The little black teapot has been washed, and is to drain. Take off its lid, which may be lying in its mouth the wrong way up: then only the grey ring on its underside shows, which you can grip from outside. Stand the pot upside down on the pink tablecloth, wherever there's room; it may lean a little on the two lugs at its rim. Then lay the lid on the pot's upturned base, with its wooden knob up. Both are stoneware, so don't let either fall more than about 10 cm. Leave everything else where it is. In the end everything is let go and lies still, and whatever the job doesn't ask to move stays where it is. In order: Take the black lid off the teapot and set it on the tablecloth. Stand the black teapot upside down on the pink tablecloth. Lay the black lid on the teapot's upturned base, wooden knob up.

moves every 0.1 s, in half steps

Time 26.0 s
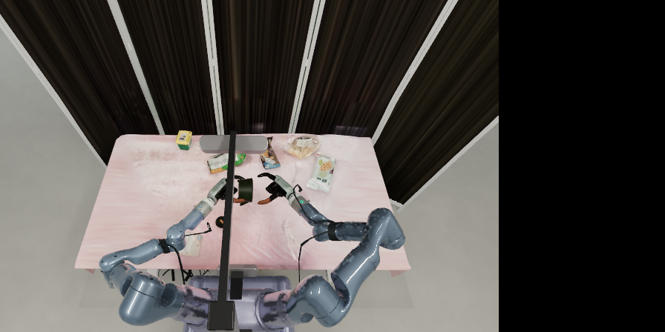C556 R517742390400501501501499600106e598679322 L499744390600500499501501600083e399728312

hold
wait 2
R484500498
R473502499
R471500498
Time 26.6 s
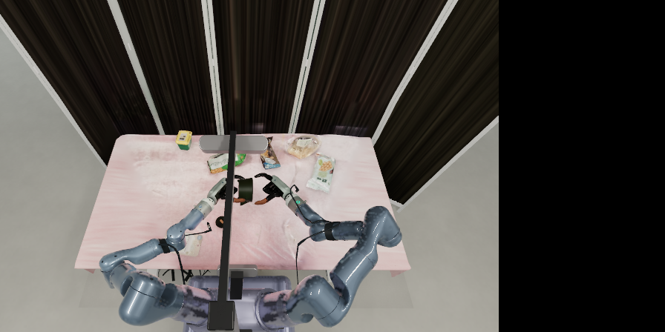C556 R513742389400501500500499600106e597679324 L499743390600500499501501600083e399728312

R478500499498500501500
R482500499
R487500499
R487500499
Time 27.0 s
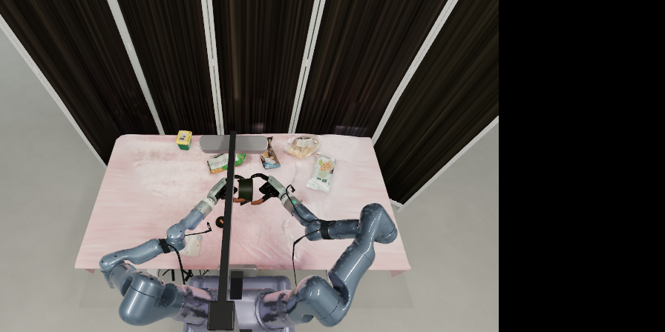C556 R510742389400501500500499600106e595679326 L499743390600500499501501600083e399728312

R485500500
R487500499
R491500500
hold
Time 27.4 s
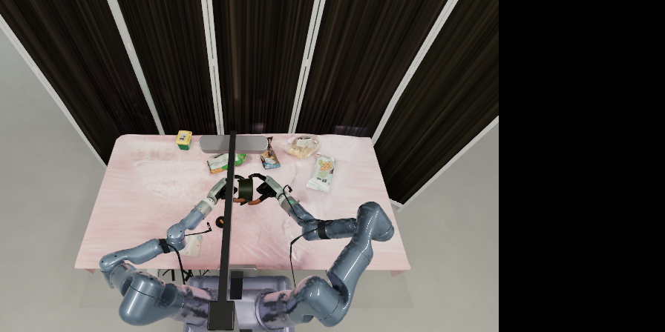C556 R507742389400501500500499600106e593680327 L499743390600500499501501600083e399728312

hold
hold
hold
R500500500499500498460
R500500500499500498460
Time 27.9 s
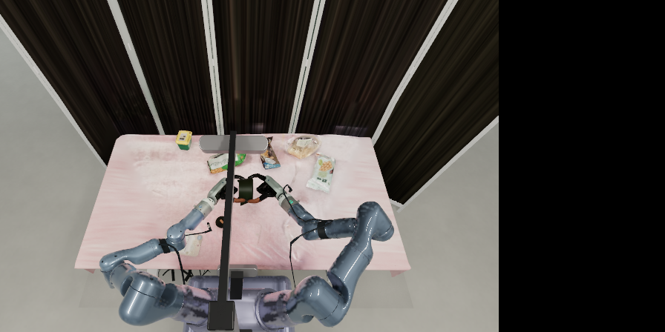C556 R507742389400501501501499600095e593679327 L500743390600500499501501600083e399728312

R499500498500500500460
R499502498498500501460
R499502498498500501460
hold
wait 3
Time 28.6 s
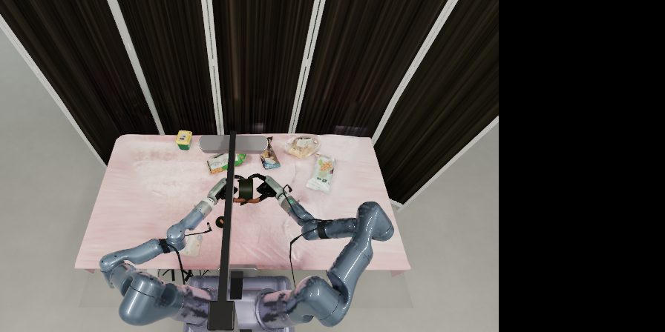C556 R507742389400501501501499600095e593679328 L500743390600500499501501600083e399728312

L498500501501500502523
L498500501501500502523
L498500501501500502519
R503494507 L499502498500500500505
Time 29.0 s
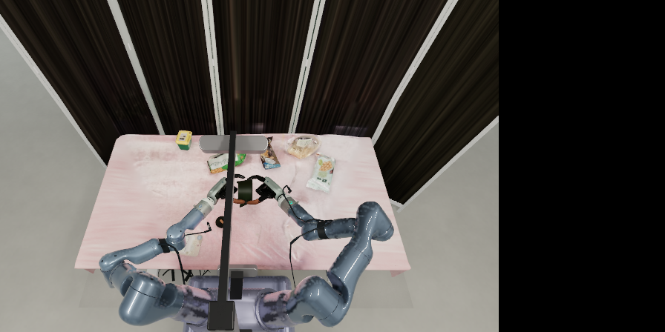C556 R507743388400501500500501600095e593680328 L499743390600500499501500600097e399728312

R503494507
R502496505
R502496504
L471502500
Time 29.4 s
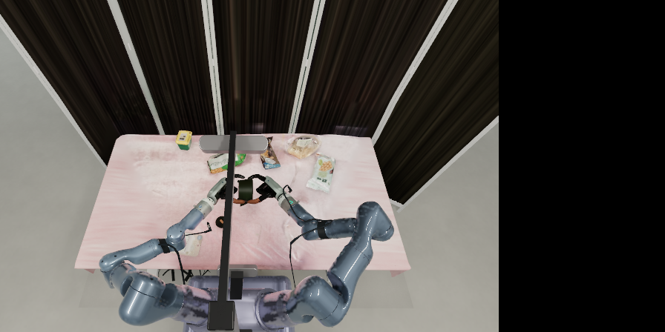C556 R507742389400501501501501600095e593679328 L499743390600500499501500600097e399727311

L441500500
L443500506
R498506505505496491490 L444504501502500504500
R497512508509492485490 L436506498502502505500
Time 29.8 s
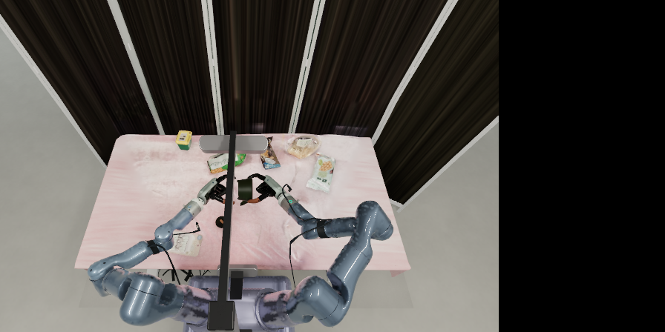C556 R507743390400505499499498600095e592679328 L488743389600501498502499600097e393725305

R497516508509492485490 L425510503501500506500
R495522509510488478490 L446518496507506516500
R492528510512484473490 L464528488512512527500
R493528514515484469490 L476532485513512529500
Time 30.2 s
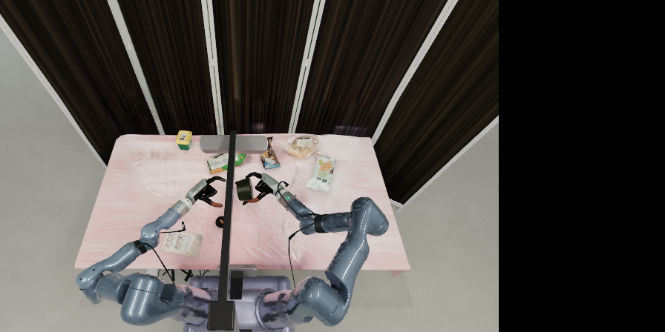C556 R506747393403522491489490599095e589677331 L478747388599515492509494599097e389722300

R493530514515484469490 L479532488513512529500
R492530512514484472490 L482532489513514529500
R492530512513484470490 L482532489514514531500
R492530512515484469490 L485530487514514531500
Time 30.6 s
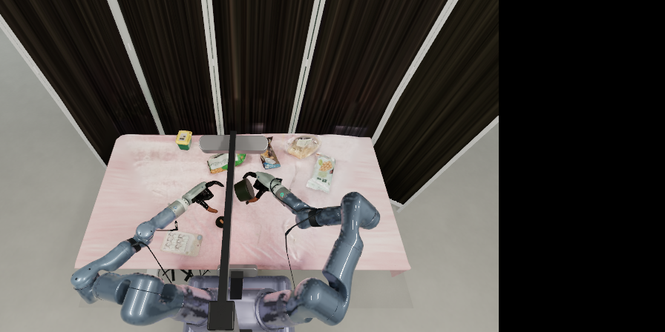C556 R505753396412545484474483595095e582675335 L475753385592537486520487597097e387719299

R493530514515484469490 L484530485514514531500
R493532514513484470490 L486532484514514531500
R493530514513484470490 L488532483513514529500
R493530514515484469490 L488530483513514529500
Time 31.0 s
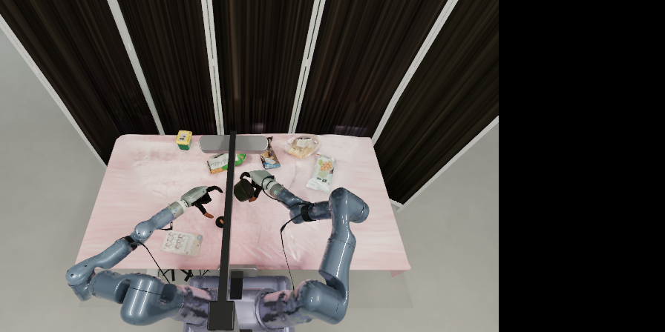C556 R504759399426565481459480589095e575674338 L472759382580557482533483593097e385714301

R493530514515484471490 L486530484513514529500
R492530512514484472490 L486530484516514530500
R495530513513484470490 L486530484516514530500
R493530514515484469490 L486530484513514529500
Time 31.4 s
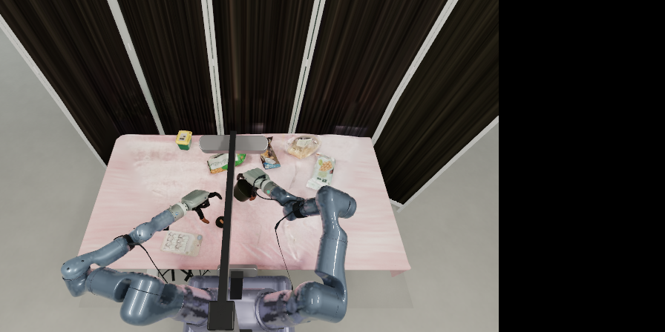C556 R502765402445581482445481581095e566674341 L469766379563575482546482587097e383708304

R493530514515486469490 L485530487514514531500
R492530512513486470490 L484530485514514531500
R494528516515484471490 L486528484514514531500
R496530515515484469490 L486528484514514531500
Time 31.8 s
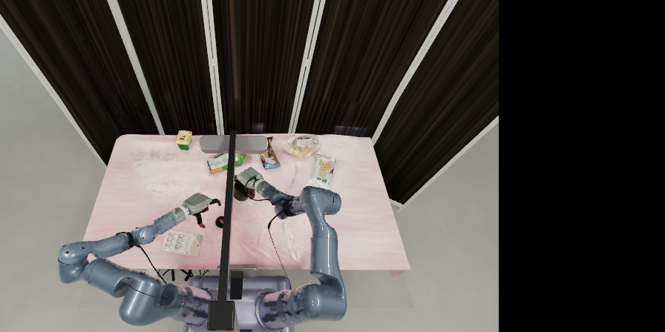C556 R501770406466593487432485572095e556674343 L466772376543589485559485580097e383698311

R495530513515486469490 L487528486513514529500
R493528514515484469490 L487530486513514529500
R495530513515484469490 L486530484513514529500
R496542515515484469490 L488528483513514529500
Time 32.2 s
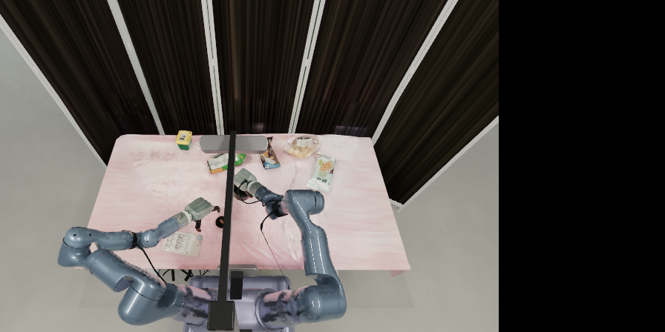C556 R500776409489599495422494562095e546677343 L463778373521597491570492571097e387691319

R495552513514486472490 L489528485512512527500
R498536505508492483490 L496516491507506515500
R500530500502498495490 L499510492504504509500
R502530505 L496510495504504509500
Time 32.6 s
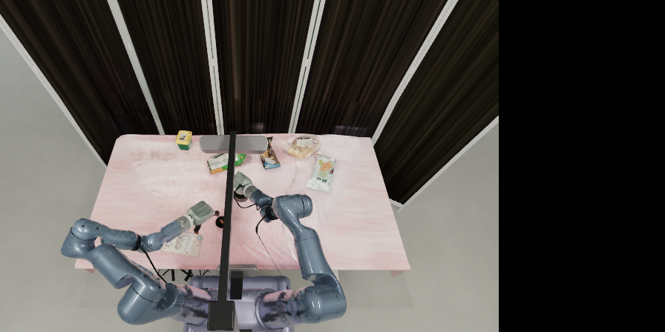C556 R499784410499600500418499558095e540683343 L462781371508600496574497567097e390689324

R504536500 L499510494503504507500
R504532500499500498490 L498508496503504507500
R504524500 L499506494
R504520500501500497490 L500504496502502504500
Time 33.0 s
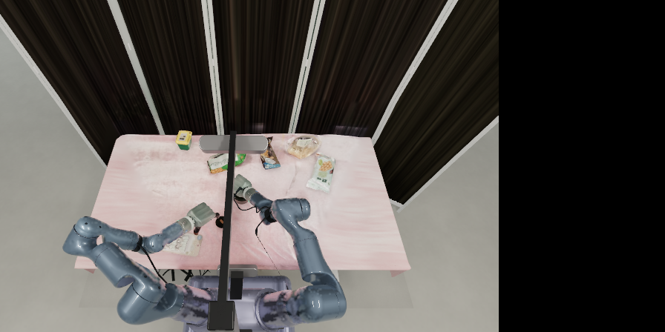C556 R499789410499600500418499558095e539689343 L461782371503600498576499565097e391689326

R504518500 L498506496
R504516500 L501506497502500504500
R505514502 L499504498
R504514500 L501504497501502502500
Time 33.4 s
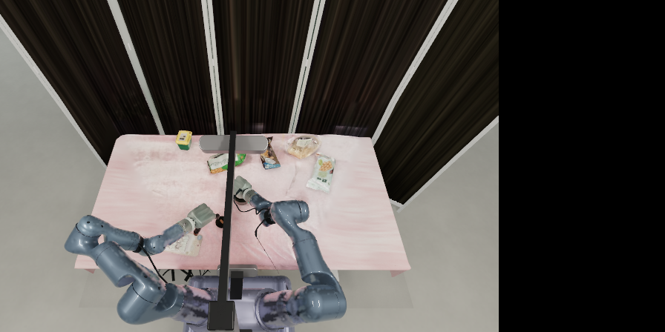C556 R499792411500600501418499558095e539692343 L461783370501600500576499565097e392690326

R504512500 L499504498
R504508498
R504504500
R504504500
R504502500
R504502500
R504502500
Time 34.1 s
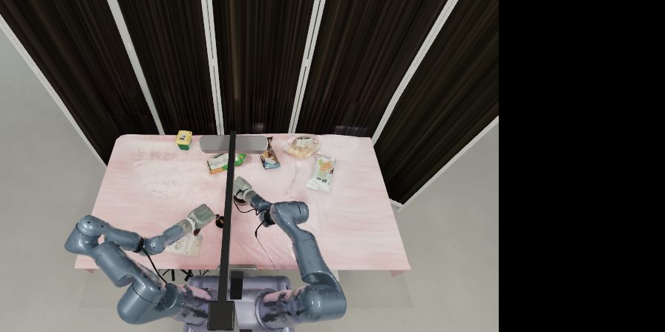C556 R499793410500600501418499558095e539693343 L461783370501600500577500564097e392690327

hold
hold
hold
hold
R500500500499498498514 L507502506501500502460
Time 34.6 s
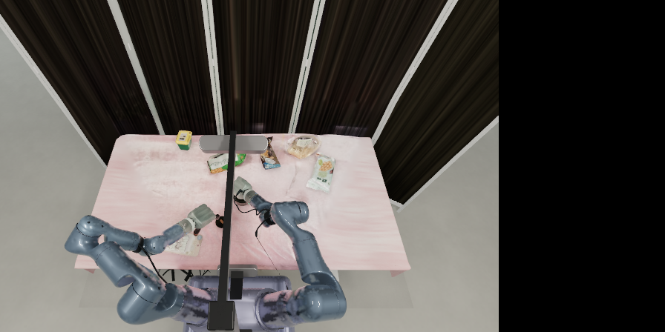C556 R499793410500600500418500558095e539692343 L461784370500600500577500564087e392690327

R500500500499498498511 L514506511501498502460
R499468503500500500509 L523506516500498500460
R498440501 L523506518500498500469
R496452502 L515504513500498500484
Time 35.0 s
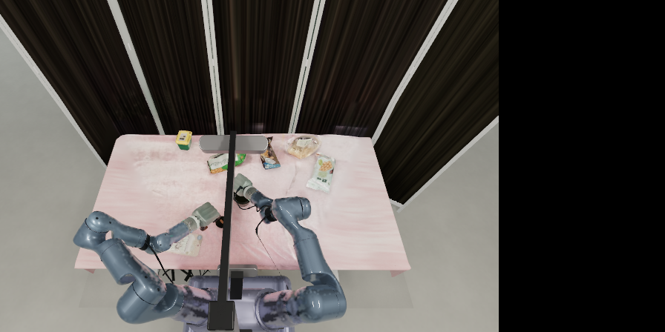C556 R500787411500600500418500558097e539687343 L464785373499600500576500565029e396691331

R513460494 L515504513
R531454486 L519506518
R529450496 L521506517500498500500
R541472494 L521504517
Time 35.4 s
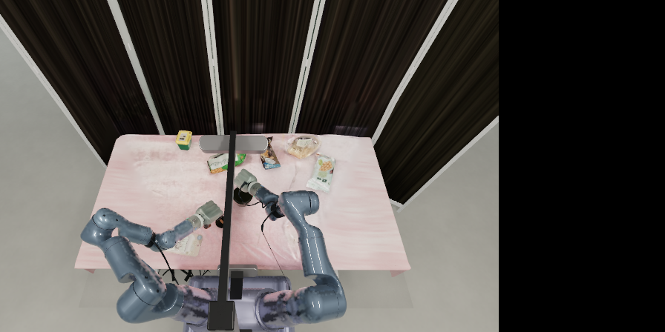C556 R505777410500600501418499558098e545677343 L468787376499600500576501565026e400693334

R559490484 L522504519501496497500
R566496486 L521504517
R564494486 L520508515
R569494487 L522508519
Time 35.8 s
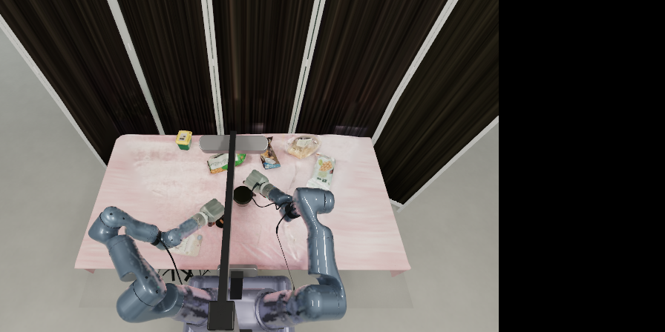C556 R518775408500600501418500557098e554673343 L472788379500600500575500567026e403695336

R565494488 L521508517500498500500
R564494486 L519512513
R568492485 L517518512
R566494486 L513518509499496498500
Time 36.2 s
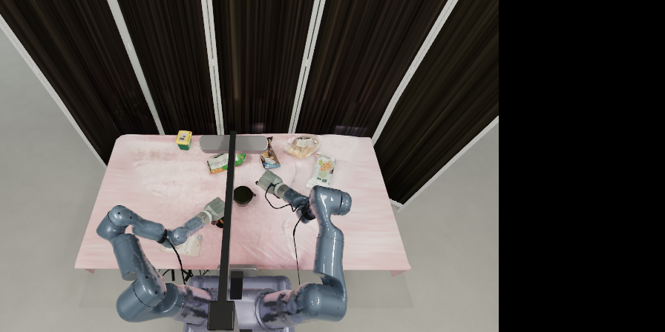C556 R532773406500600501418500558098e564670340 L475791382499600500574500567026e407698338

R558480487 L509522505
R552468488 L505524502
R549466491 L502524499
R527484492 L501514497
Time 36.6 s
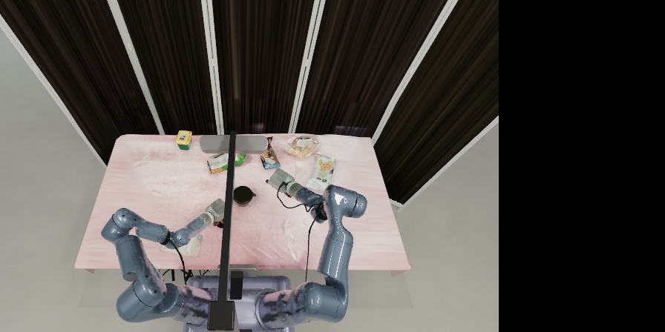C556 R541767405500600501418500558098e571665337 L476795382500600500573500568026e408702338

R509482496 L500514500
R500476496 L500518500
R499470498 L499520498
R500478496 L499516498
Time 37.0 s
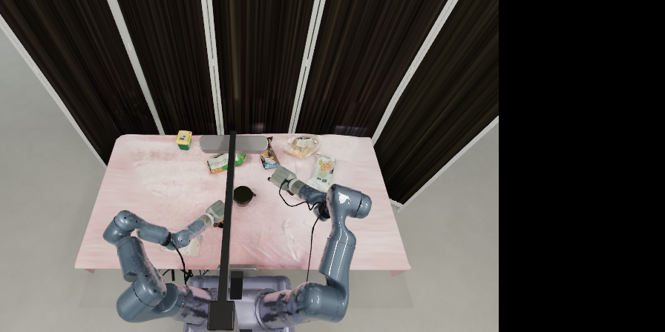C556 R542762404500600501418500558098e572661335 L476799382500600500573500568026e409705338

R498484496 L500512500
R498488496 L500510500
R498490496 L500508500
R498490496 L499508498
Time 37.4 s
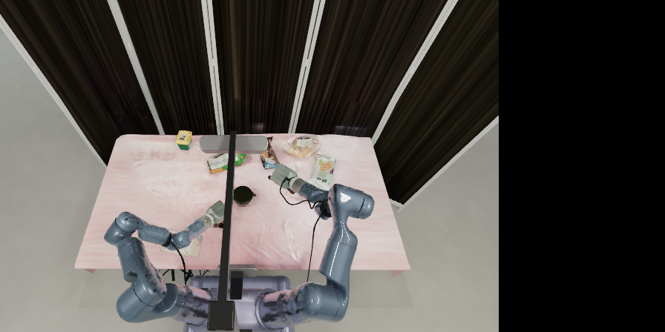C556 R543759404500600501418500558098e572658334 L476800382500600500573500568026e409707337

R498490496 L499508498
R498490496 L499508498
R498494496 L500506500
R498500495
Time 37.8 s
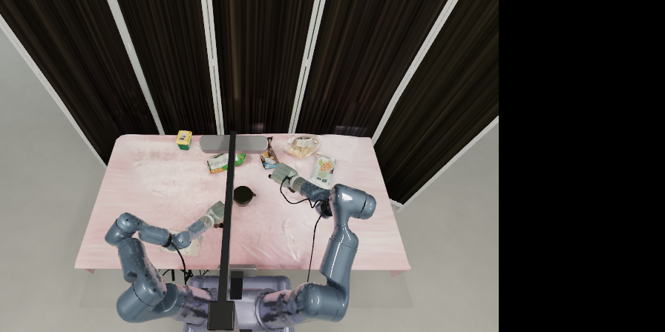C556 R543757404500600501418500558098e572657333 L476802382500600501574500568026e409708337

R498504495
R498502496
hold
R497502499
R497502499
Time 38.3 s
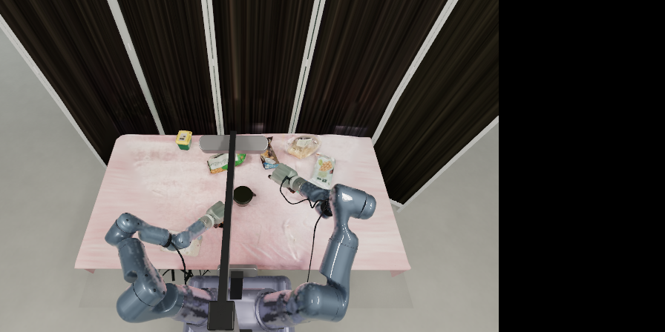C556 R542757404500600501418500558098e572656333 L476802383500600501574500568026e409708337

hold
hold
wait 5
L499504498498500501475
L499506498498500501475
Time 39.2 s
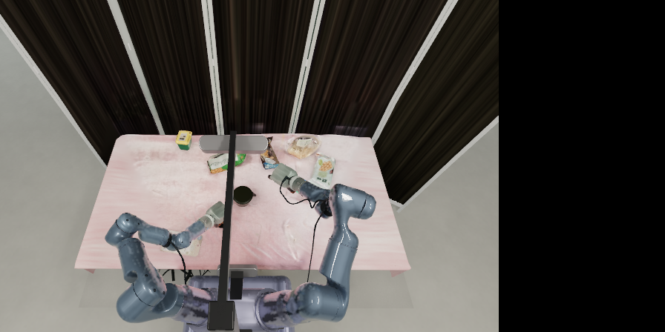C556 R542757404501600500418500557098e572657333 L476802382500600500574500568009e409708337

L499504498500500500495
L500502500500500500495
L499502498500500500495
hold
L499470498
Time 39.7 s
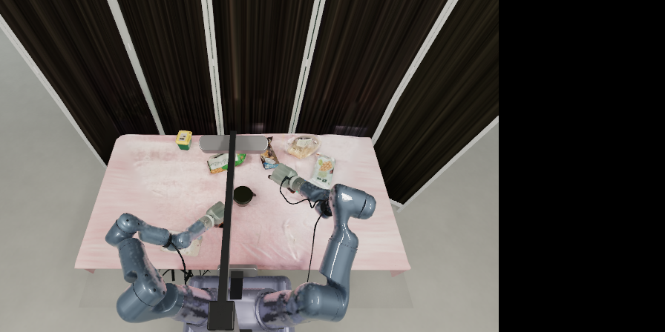C556 R542757404501600500418500557098e572657333 L476802382500600501574500568009e409708337

L499436498
L506406513
L511394519
L525418537506502499495
